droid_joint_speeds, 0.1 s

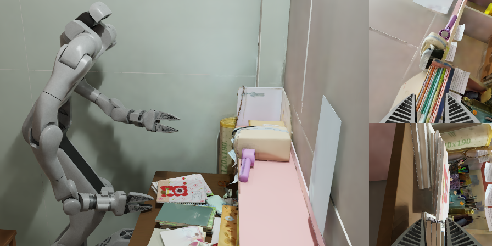R joints -78 -31 -50 -63 -60 -10 -61, 227 -114 44, 88 43 -20, 22 1 98, 30. L joints 108 15 0 -120 71 -29 26, 323 74 338, 87 -49 6, -14 -36 -92, 42. Camera 543 -1768 1023, -9 93 -34, 100 10 0

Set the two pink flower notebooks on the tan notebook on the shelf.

[0.17, 0.11, 0.00, 0.02, -0.02, -0.02, 0.13, 0.74, 0.00, 0.00, 0.00, 0.00, 0.00, 0.00, 0.00, 0.65]
